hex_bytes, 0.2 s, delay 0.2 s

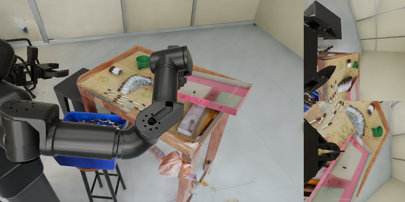R 106 594 811, 9 80 59, 100 -7 -5, 3. L -458 596 985, 61 31 73, 77 -3 -64, 94. Camera 695, 0 64 77, 100 0 0

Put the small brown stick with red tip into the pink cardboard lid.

8638AB86B7448028D1FFF800800800800800800000
